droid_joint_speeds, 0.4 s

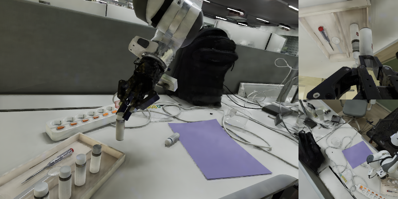R joints 10 20 -6 -124 44 117 -143, 460 161 154, -32 56 -77, -89 -45 4, 20. Camera 75 327 366, 80 -49 -36, -45 -87 18

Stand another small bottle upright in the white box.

[-0.15, 0.12, 0.17, 0.03, -0.02, 0.08, -0.03, 1.00]
